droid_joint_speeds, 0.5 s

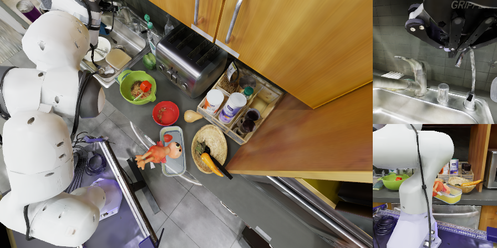R joints 39 50 28 -70 -81 147 74, 512 747 227, 66 43 -62, 56 -83 2, 0. Camera 365 -107 806, 17 23 -96, 83 -56 1

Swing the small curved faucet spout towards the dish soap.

[-0.12, -0.30, -0.09, -0.47, -0.11, 0.15, 0.26, 1.00]
